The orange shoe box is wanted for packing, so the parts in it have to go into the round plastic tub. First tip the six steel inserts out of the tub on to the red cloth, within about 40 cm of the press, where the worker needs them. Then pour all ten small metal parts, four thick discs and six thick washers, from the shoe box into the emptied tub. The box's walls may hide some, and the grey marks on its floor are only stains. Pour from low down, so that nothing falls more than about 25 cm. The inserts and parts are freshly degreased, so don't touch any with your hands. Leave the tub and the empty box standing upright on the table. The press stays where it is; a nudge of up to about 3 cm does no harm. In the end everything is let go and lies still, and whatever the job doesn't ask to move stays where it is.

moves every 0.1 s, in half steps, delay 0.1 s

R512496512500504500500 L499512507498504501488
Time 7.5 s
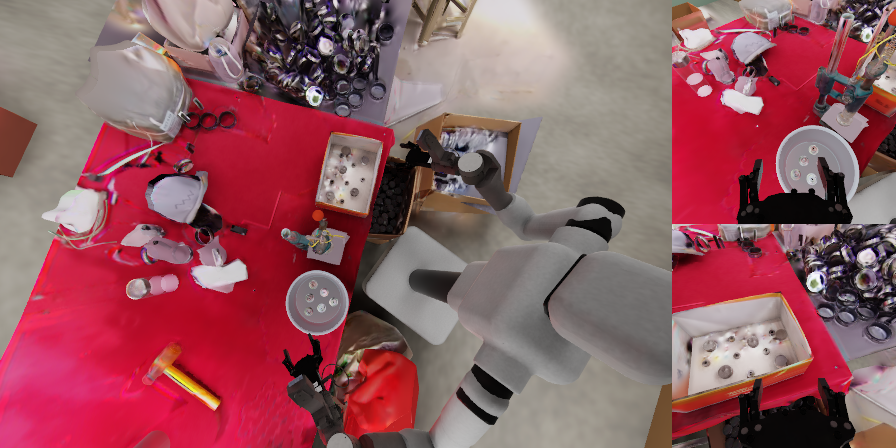C582 R551739340429559539548501588070e660732275 L471706190456558569585502553071e566708120

R524494526500508500500 L499524512496506502488
R549488550500516500500 L504556527492514502485
R566486568500524500500 L510582539487522502491e503480483
R574482575500526500500 L535606550487530500495e509474478
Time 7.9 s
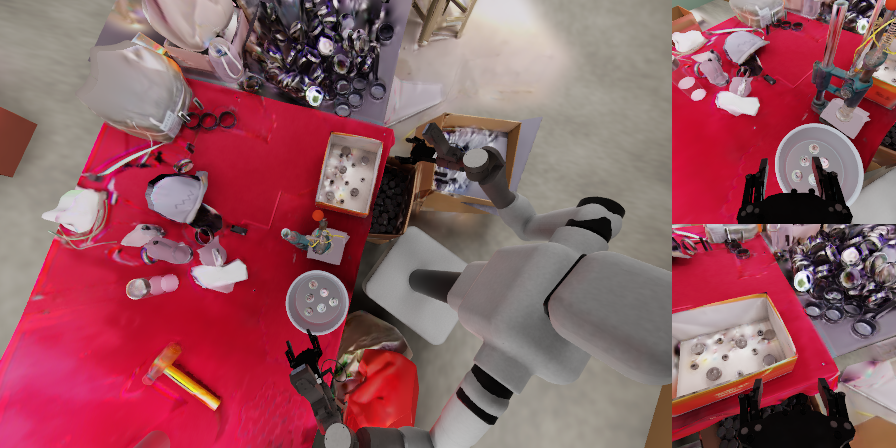C582 R557738347432559544555501584070e660732275 L471712194460559570589507546055e566707120

R571482572500524500500 L557616553484536499500
R553486554500518500500 L580616546487538500500
R535490536500512500500 L592606538489540501500
R517494516500506500500 L605596529494538501500
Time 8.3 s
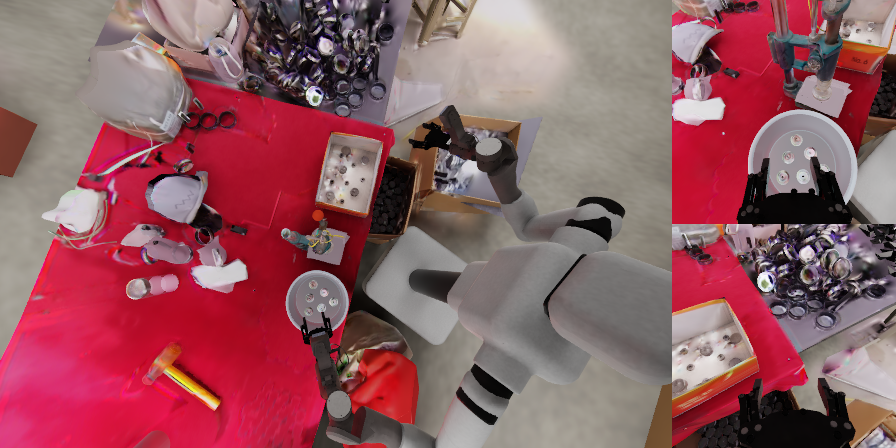C582 R569735359439559553566501575070e660732275 L482733204476565572597512521052e569703116

R506496508 L611586524498536501500
L598574519498526501500
L579566515498516501500
L551544513500508500500
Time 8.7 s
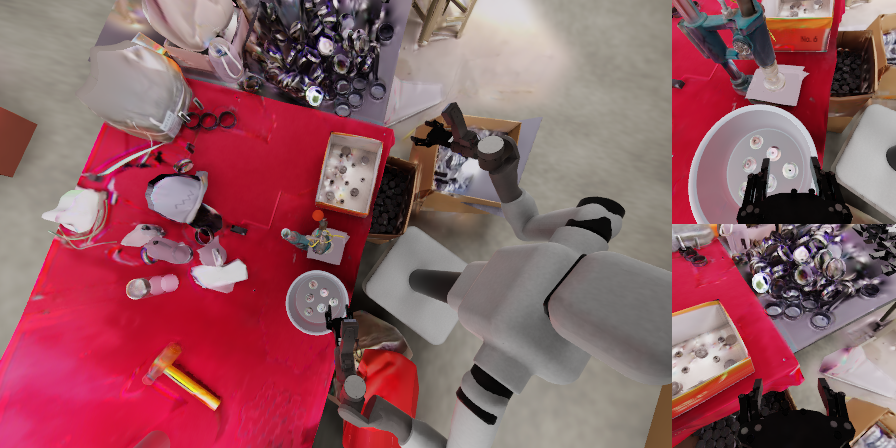C582 R571735361440559554567501574070e660732275 L501749208490567574599515499052e577702115

Re510498506 L532532507e512492497
Re510498506 L512514503e502492495
L509508500
R498502496 L503502501
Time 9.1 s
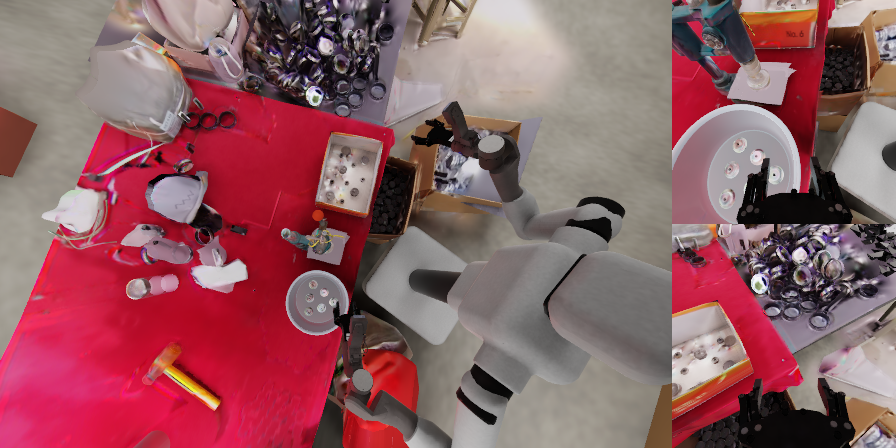C582 R571734361440559555568501573070e661732276 L507754210492567574599515497052e580701114

R498502496
hold
hold
hold
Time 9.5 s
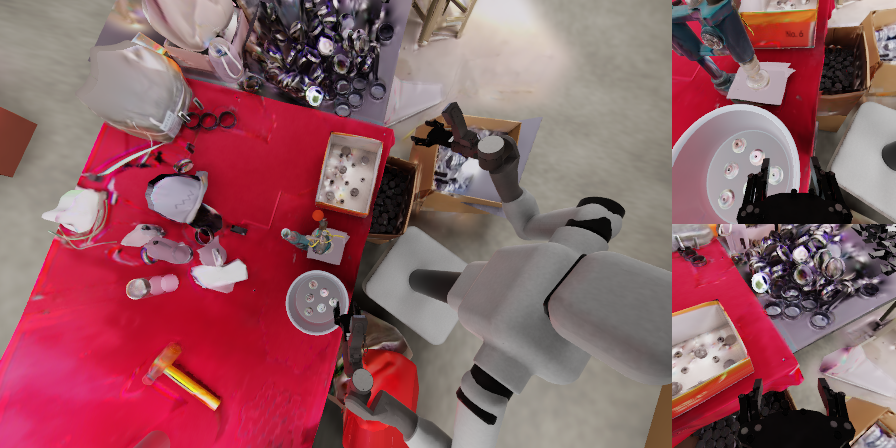C582 R571735361440559554568501574070e661732276 L507754210492567574599515497052e580701114

hold
L499512503498502501490
L501524506498502501490
L498540510500500500477
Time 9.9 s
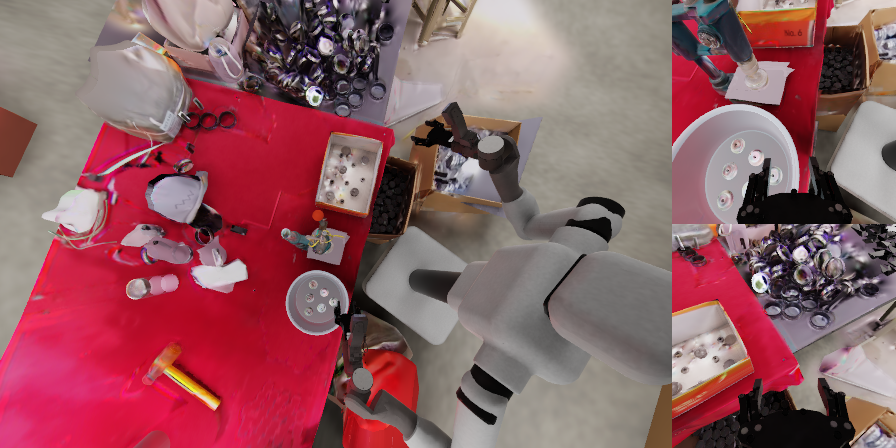C582 R571735361440559554568501574070e661732276 L507756210492567574599515496046e579701114

L499548512500500500482
L498542510500500500481
L499532507500500500490
L497516504500498500476
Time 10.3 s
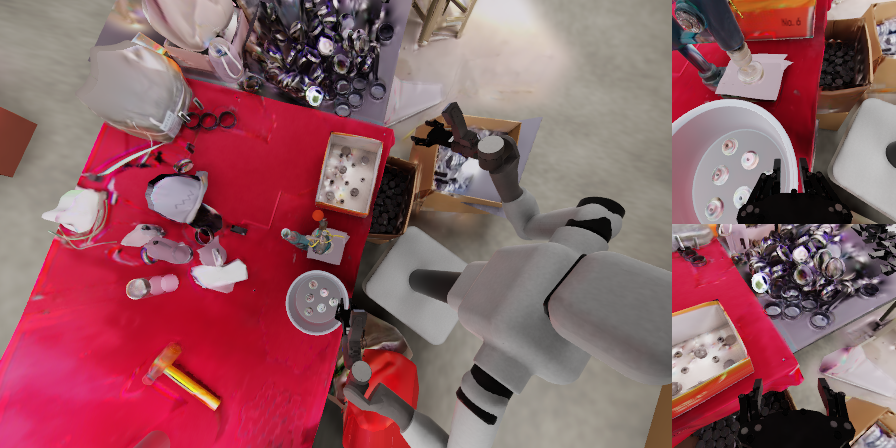C582 R571734361440559554568501574070e661732276 L507764212493567574599515496022e578703115

L498506501500498500481
L498500501500500500491
L498500501500500500494
L498500501500500500494
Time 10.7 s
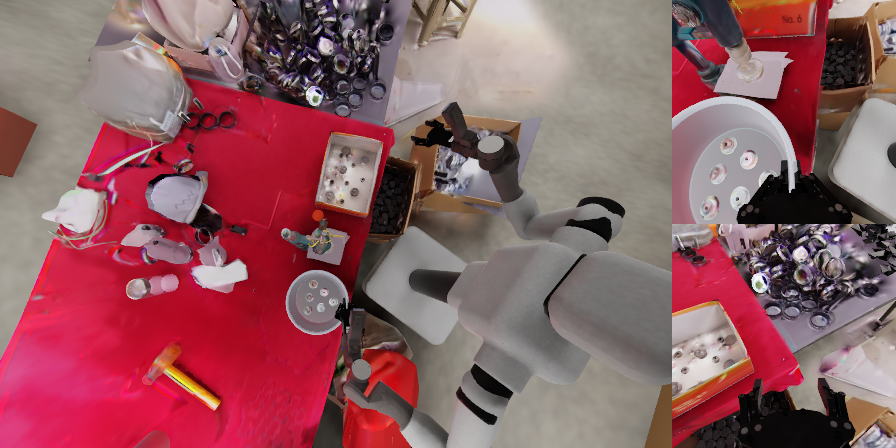C582 R571734361440559554568501574070e661732276 L507765212492567574599515496007e578703116

L500502500500500500494
L500488500
L500474500
L498466501
L496464502
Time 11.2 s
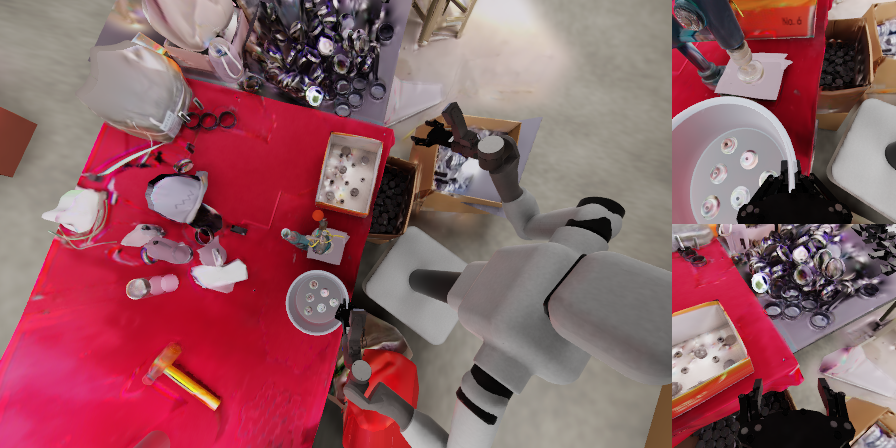C582 R571734361440559554568501574070e661732276 L507763212493567573599515497007e578703116

L498478501
L499488503
L501496502
L499496503
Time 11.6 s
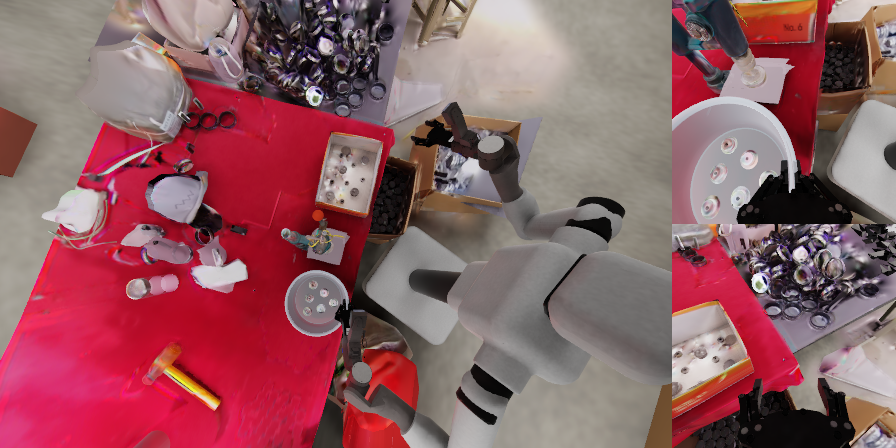C582 R571734361440559554568501574070e661732276 L507760212492567574599515497007e578702115

L498496501
L498496501
L498496501
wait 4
L495488503507496497494
L489476505513494496494
L475458508525488488494
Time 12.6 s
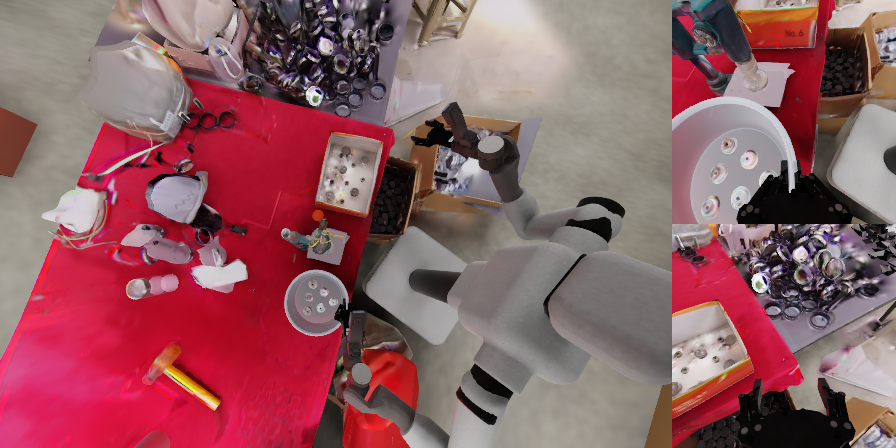C582 R571734361440559554568501574070e661732276 L506758213492565576599514498007e578703116

L466440512536482483494
L457436512539478479494
L458440509539478475494
L455444508537476471494
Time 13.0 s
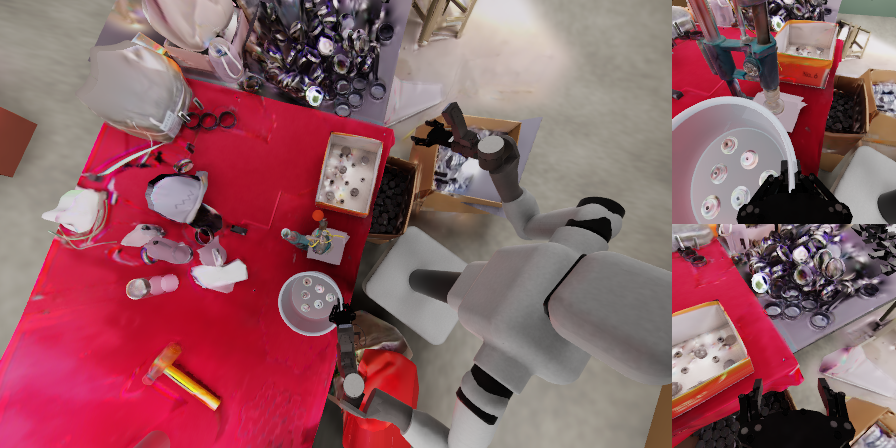C582 R571734361440559554568501574070e661732276 L501746216490545589599499512007e580708119

L454444511534476470494
L454446511533478466494
L452448512532478465494
L450452511531480463494
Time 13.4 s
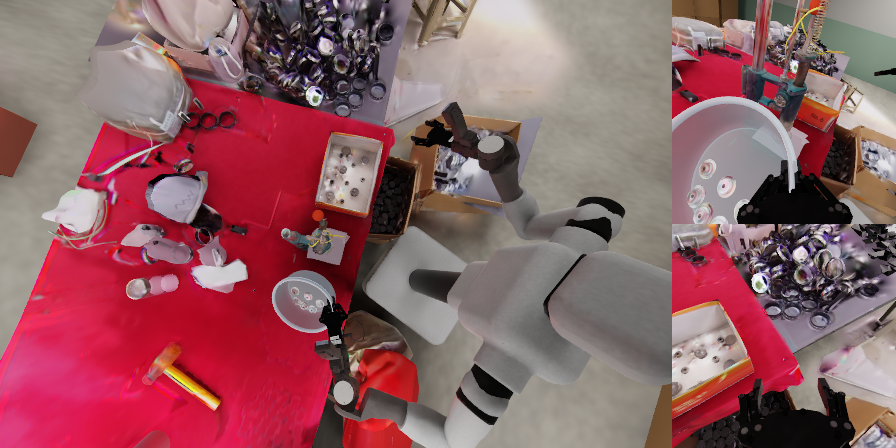C582 R571734361440559554568501574070e661732276 L492735218484526595593471524007e580714126

L451454513531482463494
L449464509530482461494
L451472508530484461494
L455486504531488463494
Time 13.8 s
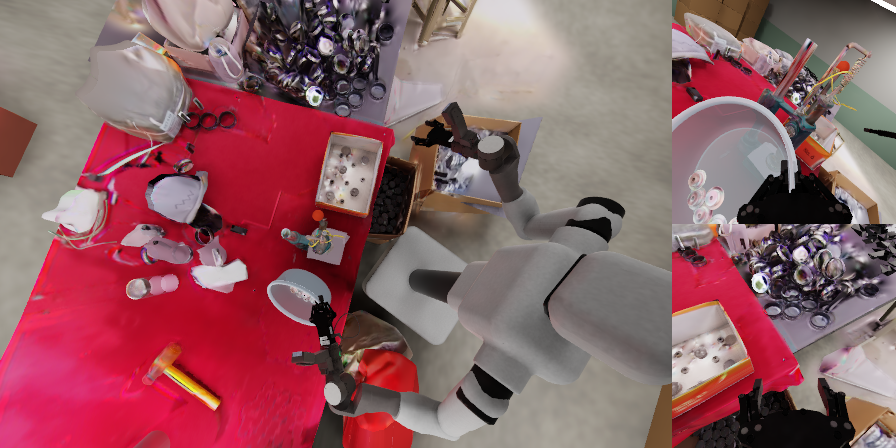C582 R571734361440559554568501574070e661732276 L482727220476512596577442526007e577721133

L460494499532490465494
L465502488528490471494
L470502479528490480494
L472504465528490484494
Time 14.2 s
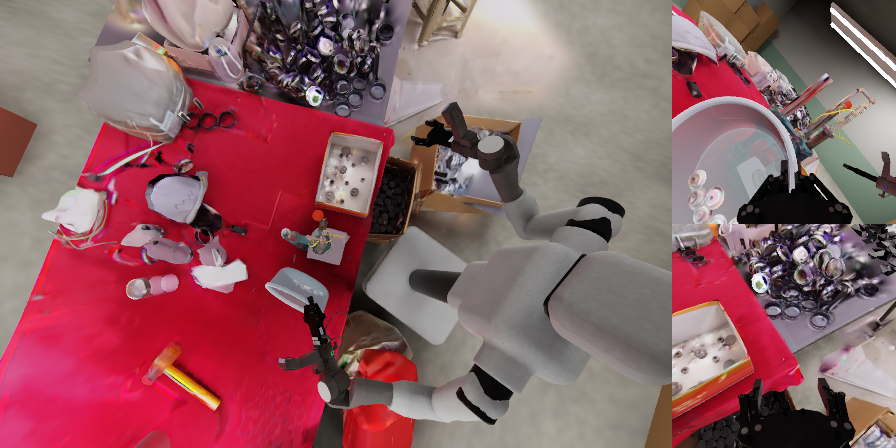C582 R571734361440559554568501574070e661732276 L475726218470498595560422517007e575726141

L473504453529492486494
L474500455528492489494
L476500460528490489494
L481496469530490488494
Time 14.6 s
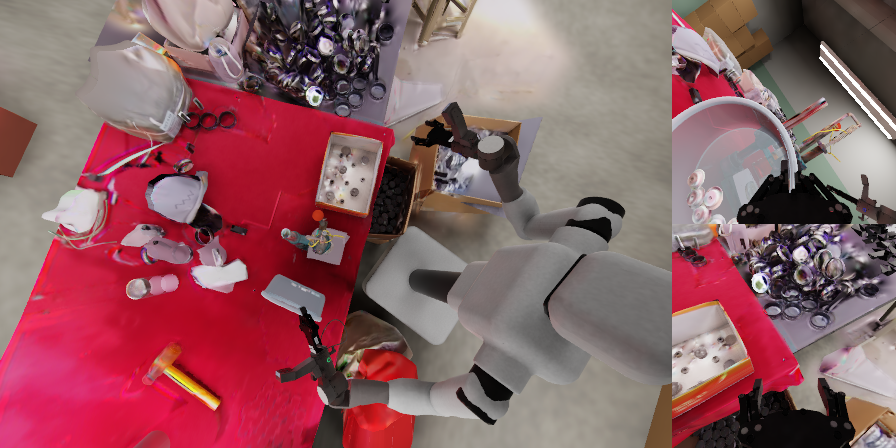C582 R571734361440559554568501574070e661732276 L470726210463483592552415505007e575727144

L485494474530490488494
L492492484531492490494
L496494491529492491494
L498496496529492491494
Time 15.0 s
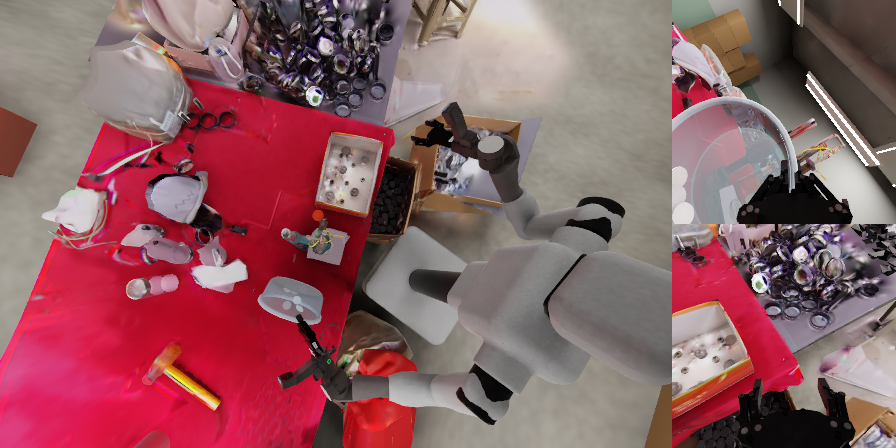C582 R571734361440559554568501574070e661732276 L467725205455469584545411491007e577730150

L501498497531492490494
L504500500531492490494
L506498504531492491494
L507498505526494494494
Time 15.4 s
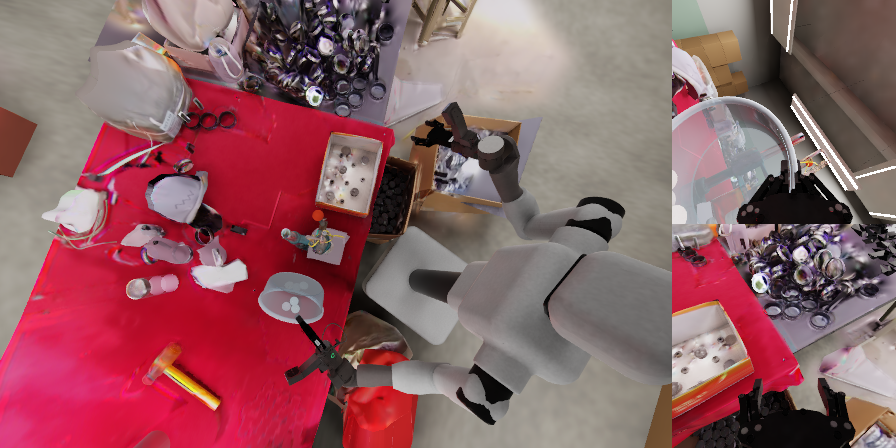C582 R571734361440559554568501574070e661732276 L467725204448456573541412476007e580732157

L508500507520494495494
L505500506510498497494e509500500
L503498505e502498490
L502502504
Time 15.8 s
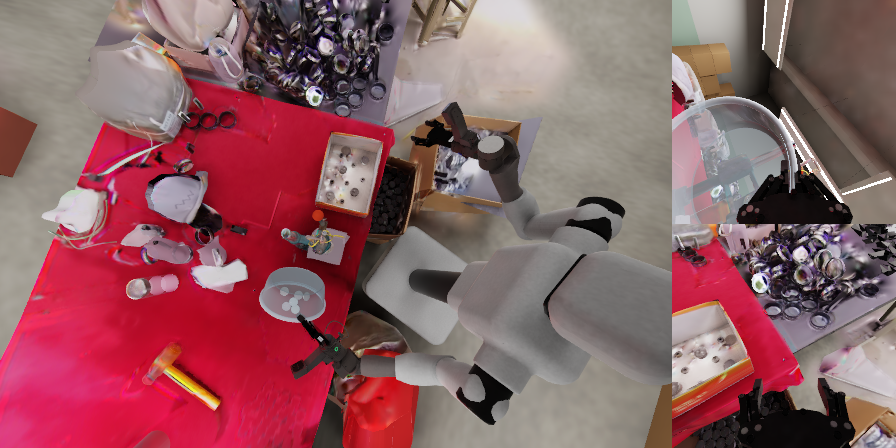C582 R571734361440559554568501574070e661732276 L468724205444450566539414468007e583733161

L504502503
L504502503
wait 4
L492494502494500501494
L485488501486502502494
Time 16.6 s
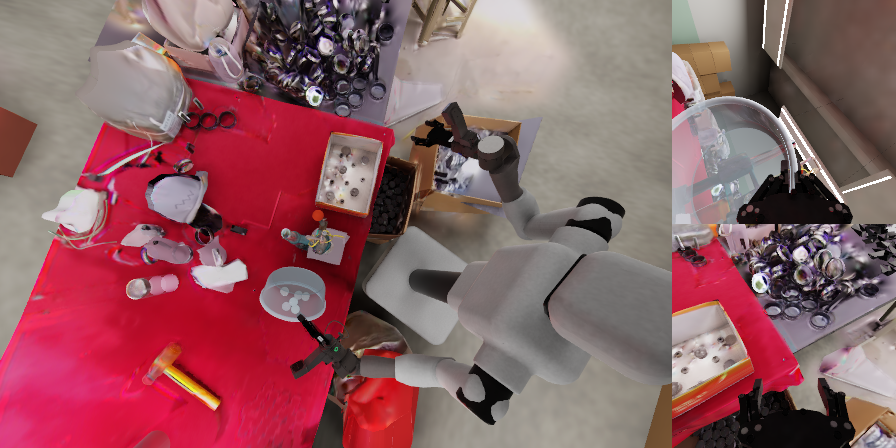C582 R571734361440559554568501574070e661732276 L468725205445451567539413469007e582732159

L466476499468502507494
L451468499453504509494
L441468502443504512494
L438476505437504513494
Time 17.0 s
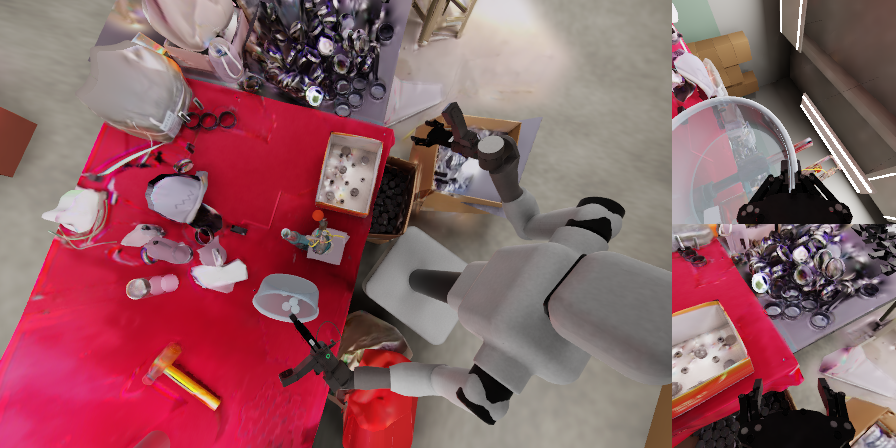C582 R571734361440559554568501574070e661732276 L461722206447468579541409491007e576731154

L440488509434506514494e426468438
L443492510434506516494e424460439
L447506515433506517494
L451514517434508516494
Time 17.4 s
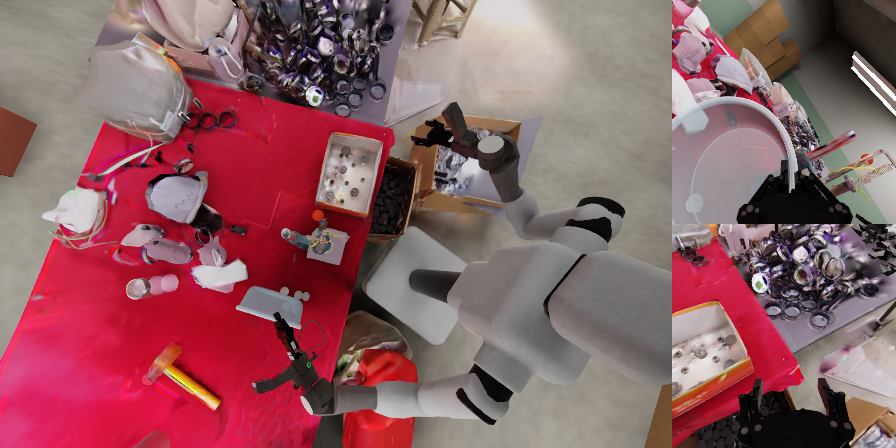C582 R571734361440559554568501574070e661732276 L449723207451504587548418531007e562725143

L451522519435508518494
L453530518435508518494
L459544516435510518494
L460552513436512520494e433442477
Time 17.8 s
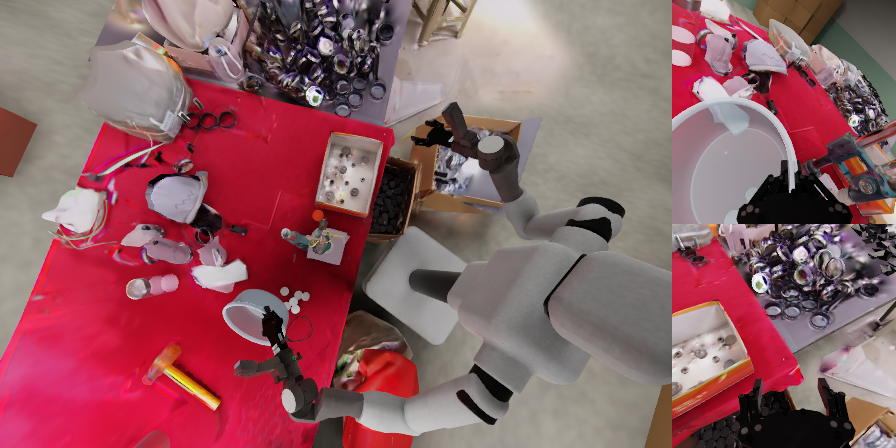C582 R571734361440559554568501574070e661732276 L440730211454539580559446561007e549716136

L464564508436514524494e443446483
L469574504438516528494
L478582500445516529494
L481588493450518531494
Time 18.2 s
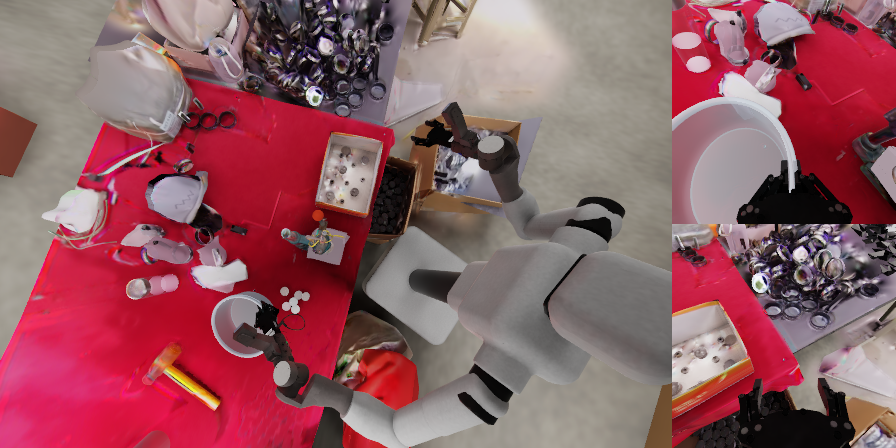C582 R571734361440559554568501574070e661732276 L433744212451562561571488569007e538707134

L489578492465516524494
L495564489476512518494
L494546492488504512494
L497538495
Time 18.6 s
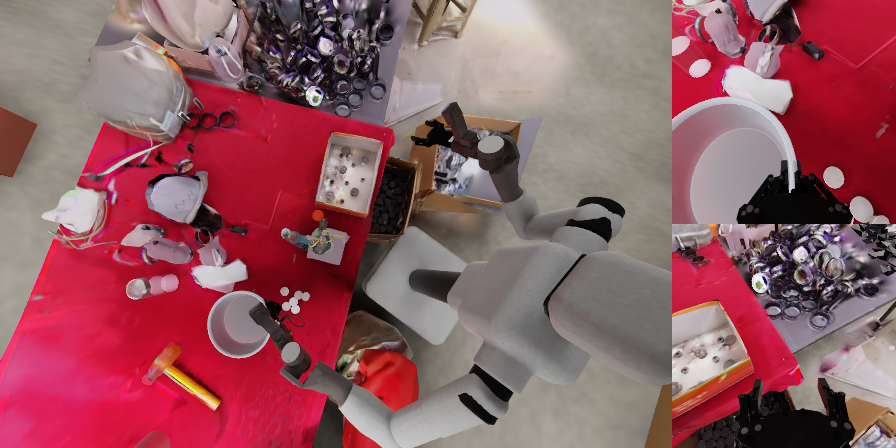C582 R571734361440559554568501574070e661732276 L432759210447567552578514562007e537705134

L498530496500500500516
L496526497500500500516
L495512498500500500513
L497504499
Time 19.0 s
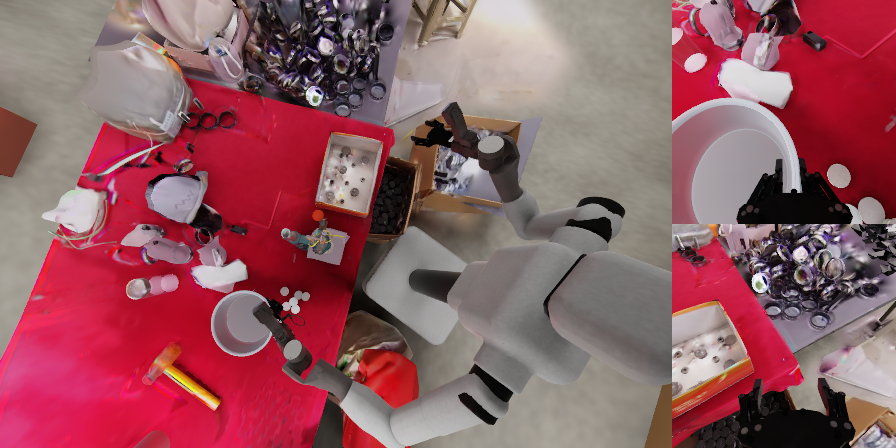C582 R571734361440559554568501574070e661732276 L432765210447567552578515561020e537707135

L497498499
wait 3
L498484496
L499470494
L511448490501500502518
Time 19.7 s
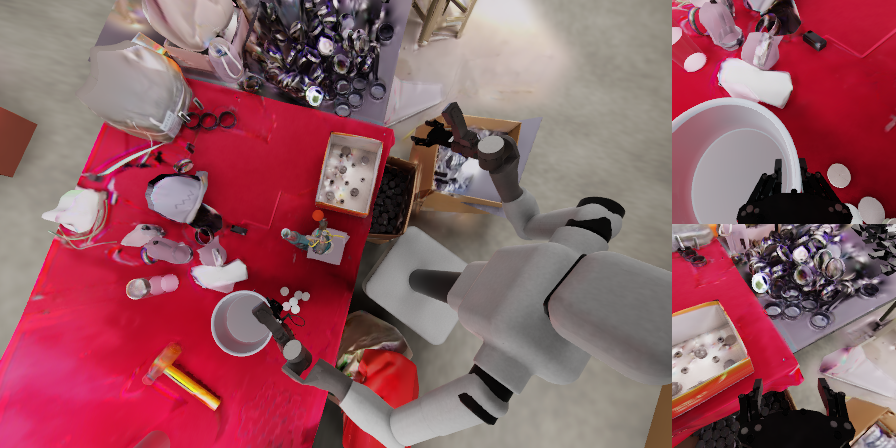C582 R571734361440559554568501574070e661732276 L431763210447567551578515561021e537706134

L524436490500500500518
L567454514501510497525
L605476538504518494515
L633510549506520488509
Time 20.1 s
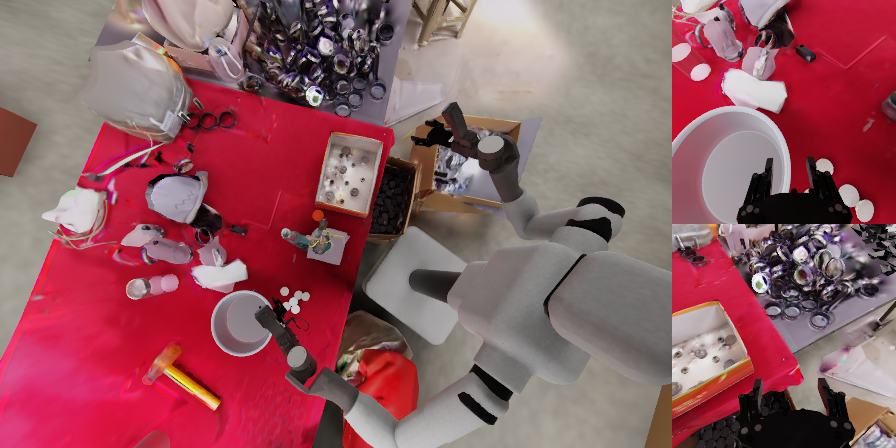C582 R571734361440559554568501574070e661732276 L440753211449567554580513558047e540703128

L635520550506520488500
L639526553506518486500
L640524555506518486500e556522486
L640520555509516487500e556524493
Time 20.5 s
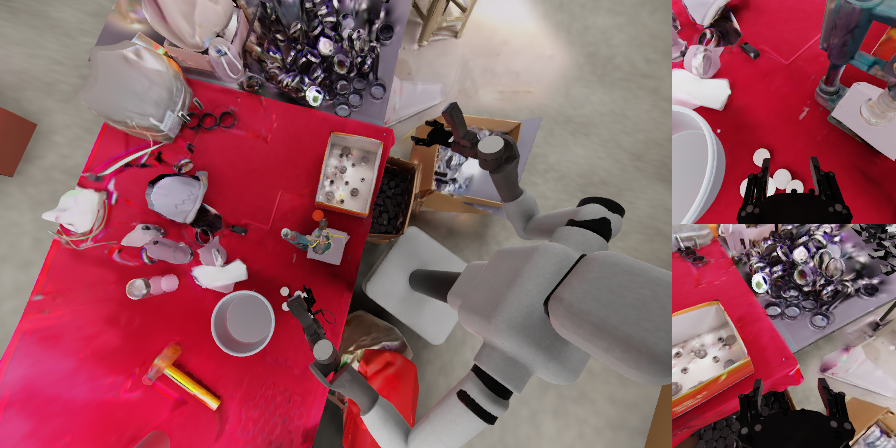C582 R571734361440559554568501574070e661732276 L466756221462568563588505548052e549703123

L639516557511516486500
L637512563509516487500
L635508568509516487500
L630500580510516489500
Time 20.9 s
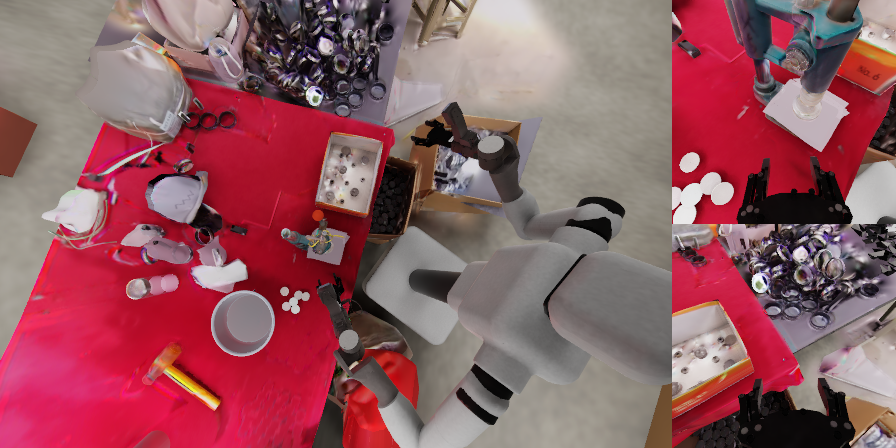C582 R571734361440559554568501574070e661732276 L493759233475566571592494538052e558707122

L623494585510516489500
L604482605511518490500
L584476619512520492500
L564464631511520495500e474564593
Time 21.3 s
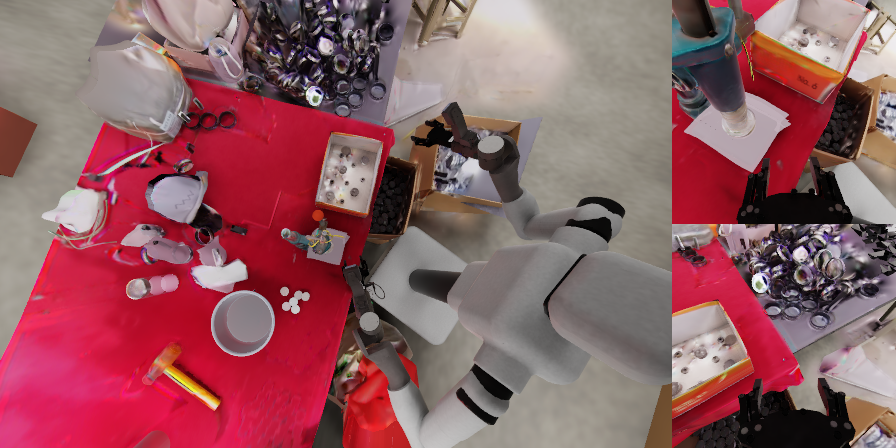C582 R571734361440559554568501574070e661732276 L515758251489563577595485526052e560714129

L552462635508520498500e465560608
L542454642508520503500
L537454640505522506500
L531456643504526509500
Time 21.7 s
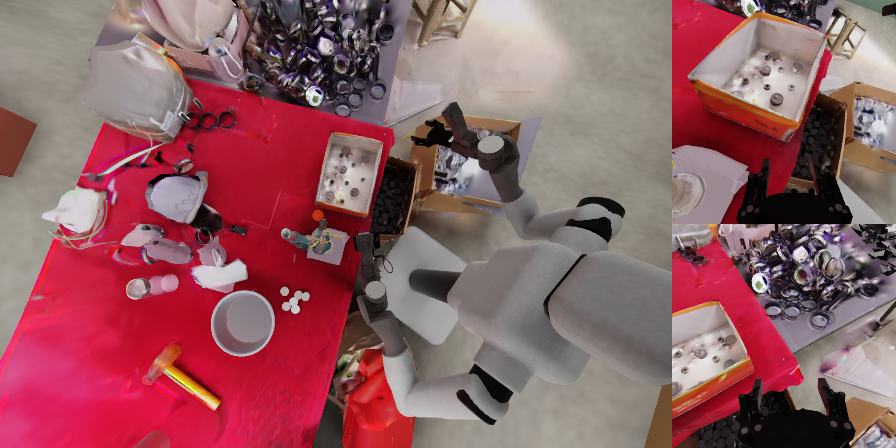C582 R571734361440559554568501574070e661732276 L525751277500560580598484512052e552724149

L529460644503528512500
L524478642499528516500
L526492641495528518500
L520508619494526514500
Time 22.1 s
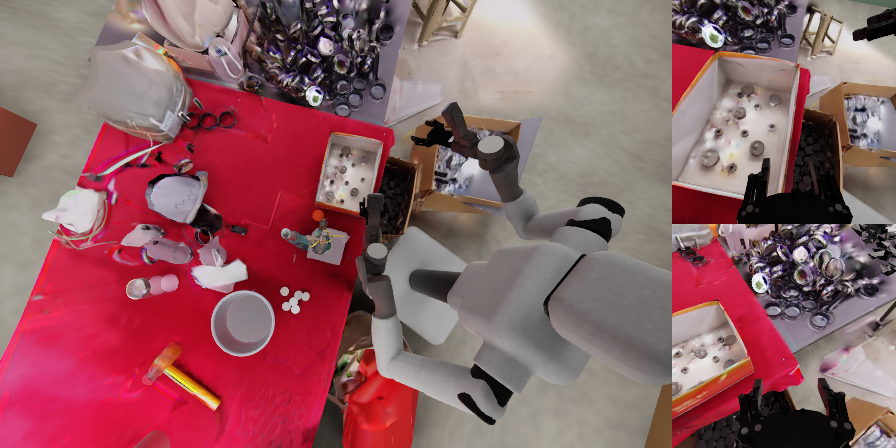C582 R571734361440559554568501574070e661732276 L531746305510560579599492493052e540724174

L517516599494522512500
L505522562495512509500
L505518538496508506500
L503510516
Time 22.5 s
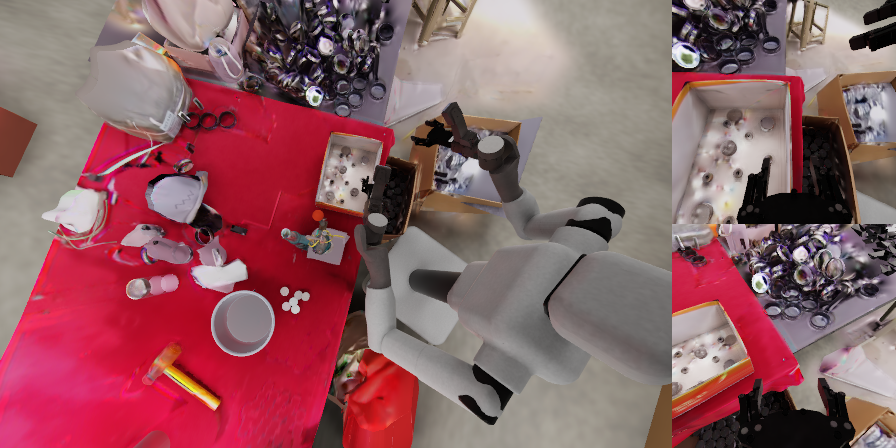C582 R571734361440559554568501574070e661732276 L534749322515563576598499481052e534718191

L501502506
hold
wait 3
L502512504500500500491
L503524505500500500491
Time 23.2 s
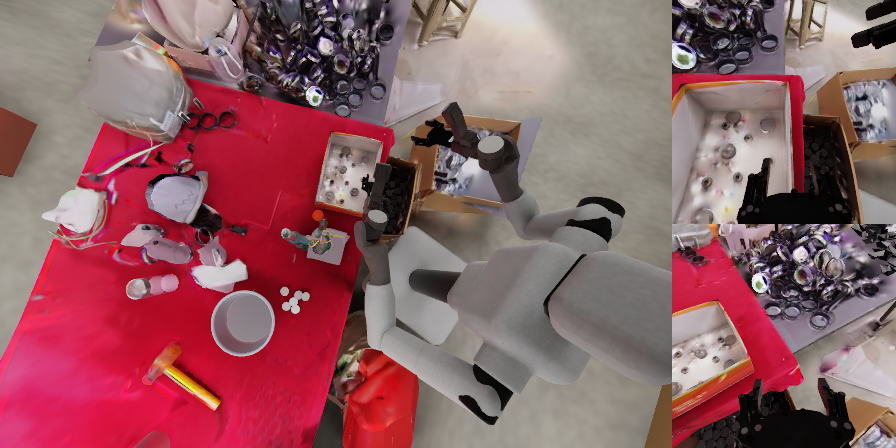C582 R571734361440559554568501574070e661732276 L534750324516564575598500479050e534717193

L506540508500500500477
L507552510500500500482
L508548507499500498480
L504538505497500499489
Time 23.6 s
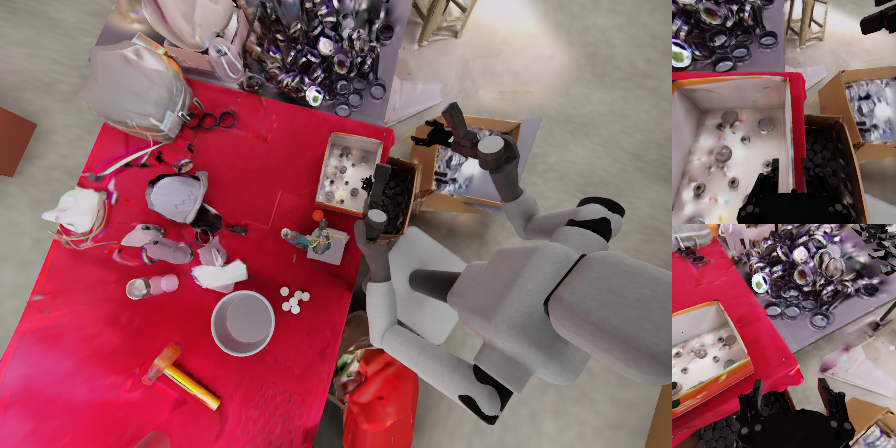C582 R571734361440559554568501574070e661732276 L535757326516563576598501479026e536718194

L501518502500500500476
L502508499500500500481
L502502499500500500491
L501504497
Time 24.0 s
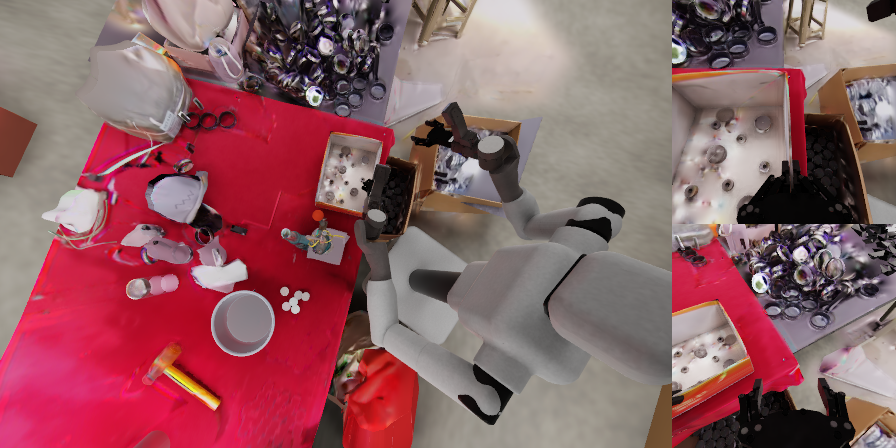C582 R571734361440559554568501574070e661732276 L535760326516563576598501479004e536718195

L501504497
L501504497
L501490497
L501476497
L500468500
L499464503
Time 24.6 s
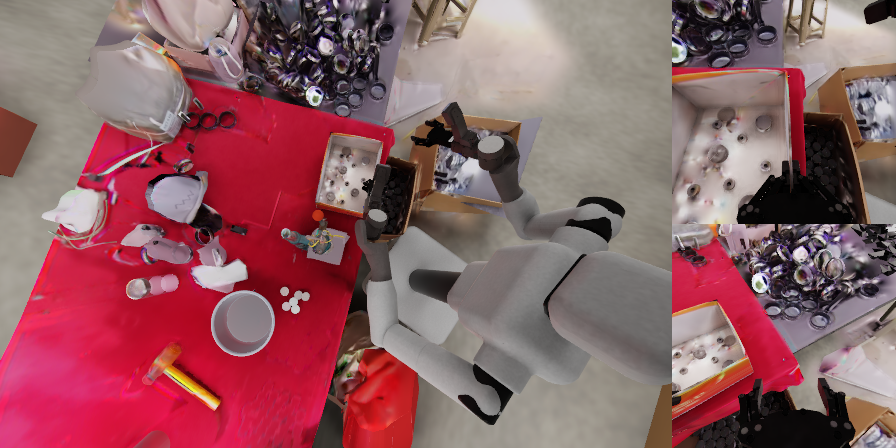C582 R571734361440559554568501574070e661732276 L536759325516564575598500479004e536718195

L497472504
L496480506
L498488505
L497490504
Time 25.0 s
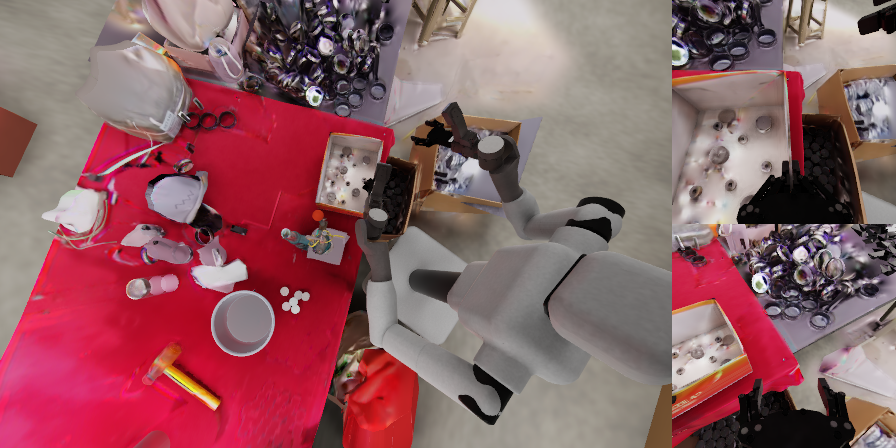C582 R571734361440559554568501574070e661732276 L536756325516564575598500479004e535718195

L497490504
L498490505
L498490505
L499494503
L501496502
hold
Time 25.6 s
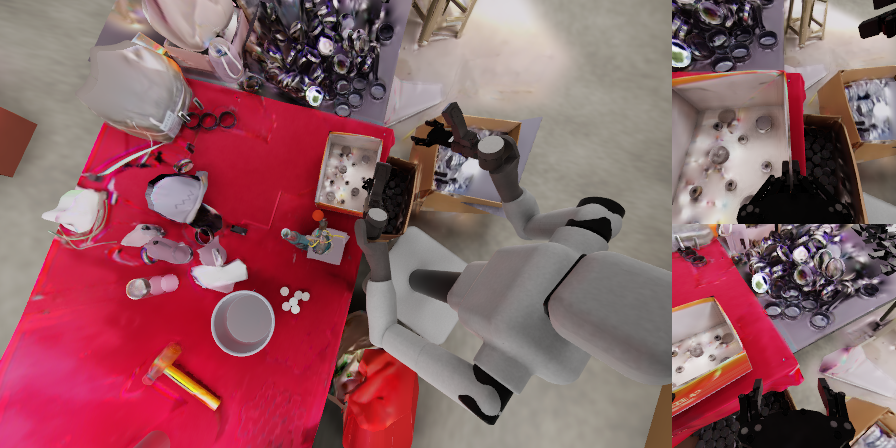C582 R571734361440559554568501574070e661732276 L535755326516564575598500479004e535718195

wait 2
L504486500507498497497
L506472499512496492497
L510444493523492484497
L509418491533490477497
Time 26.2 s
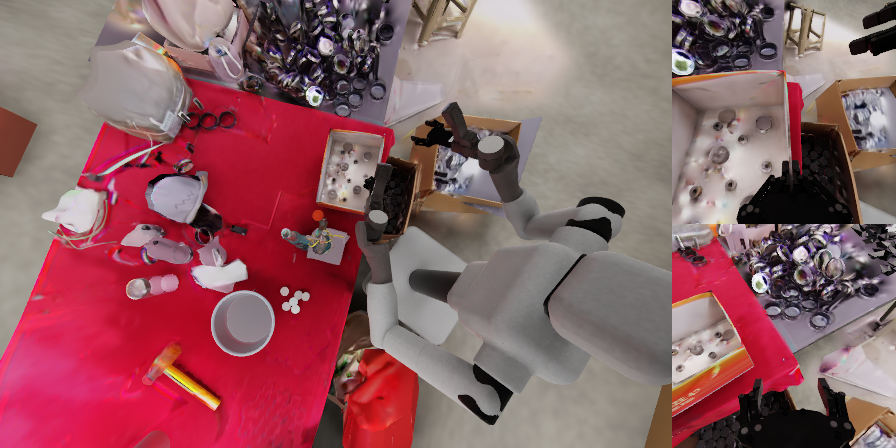C582 R571734361440559554568501574070e661732276 L536750326517558580598498481004e537719193

L507396488539490470497
L501386484537488467497
L492376484533486466497
L489368487529488468497
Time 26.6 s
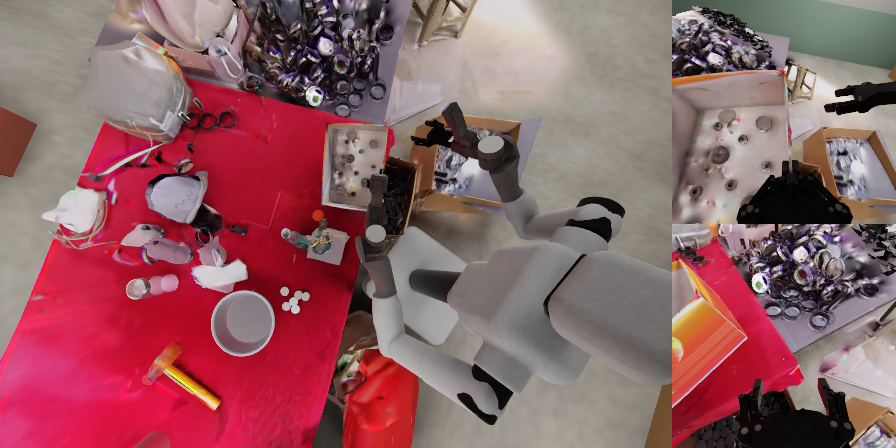C582 R571734361440559554568501574070e661732276 L538727324520531593597481485004e543725186

L487362495525488473497
L483362497523488478497
L479362499519490484497
L473364500515490486497
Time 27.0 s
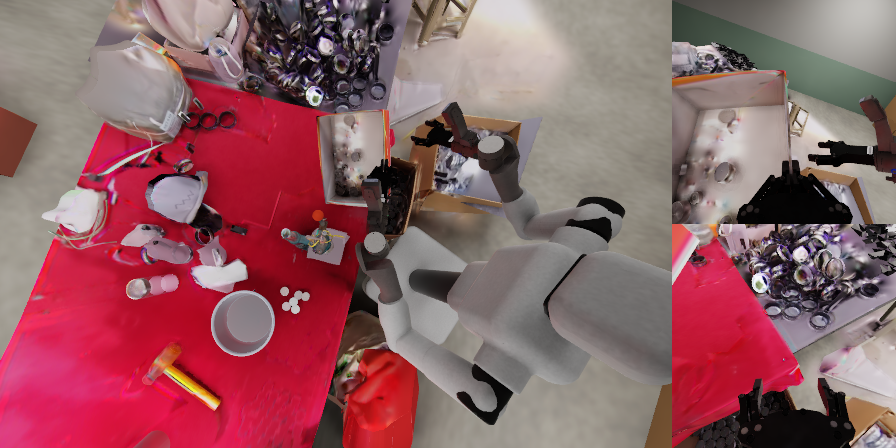C582 R571734361440559554568501574070e661732276 L534700323516512598593466489004e549727190

L460362504514490491497
L452362506513490494497
L432374502509490496497e447454548
L420382499509492496497e429444537
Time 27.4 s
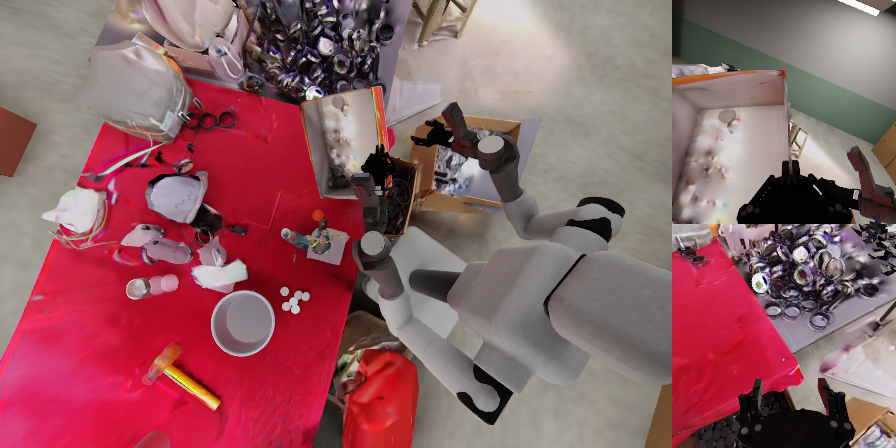C582 R571734361440559554568501574070e661732276 L526674324509502600591460492004e548723201

L397402494506490499497
L388410490507492497497
L382422481506490495497
L376430473506486495497e432446488
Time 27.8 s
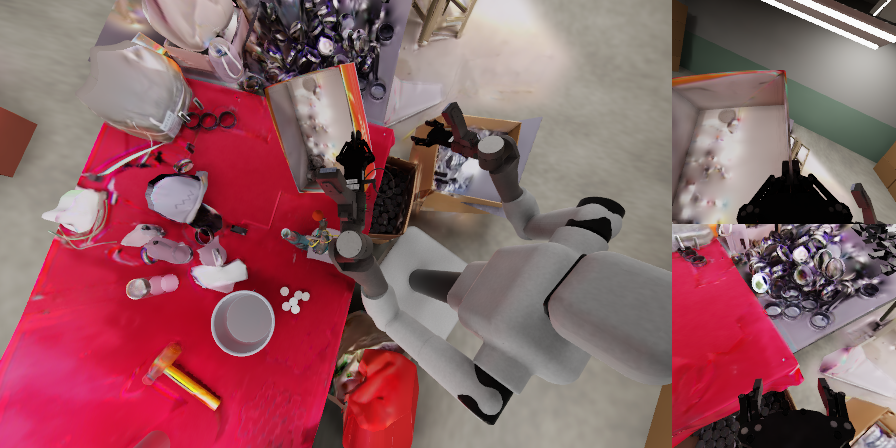C582 R571734361440559554568501574070e661732276 L507654322504497600591458495004e535712206

L376438464508484494497e433450472
L371448458507482497497
L372456455505480497497
L371460454504480498497
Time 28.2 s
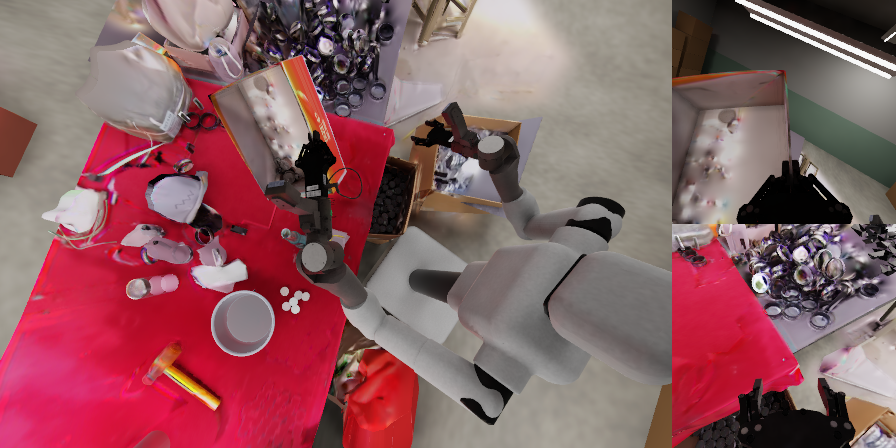C582 R571734361440559554568501574070e661732276 L482642315493491599589454502004e524703203

L368476448504476498497
L367490442505474496497
L371508436505474496497
L375516429505472497497
